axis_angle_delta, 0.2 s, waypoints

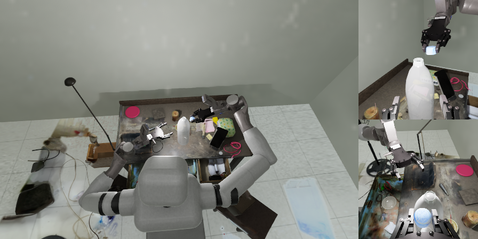R 459 -160 351, -3 87 -48, 100 0 -7, 30. L 424 -6 305, 46 -89 -6, -89 -46 -2, 70. Camera -112 -44 1270, 53 -3 -85, -7 -100 -1

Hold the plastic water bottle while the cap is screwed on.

right position: 1.8 0.5 1.3; rotation: -0.45 -0.70 0.56 5.3; gripper: 1.4
left position: 0.4 -1.0 0.1; rotation: 0.32 0.84 -0.44 2.3; gripper: 7.0
